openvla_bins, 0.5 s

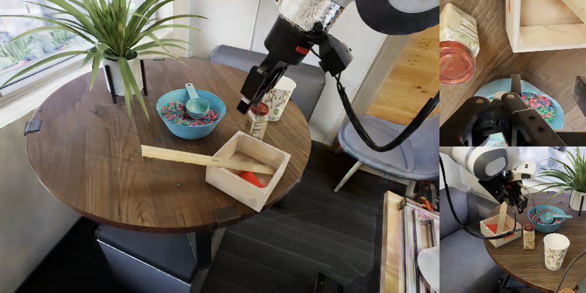R 60 -86 490, -41 66 63, -52 39 -76, 50. Camera 399, 10 -74 -66

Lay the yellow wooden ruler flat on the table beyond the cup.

117 144 110 151 62 109 144
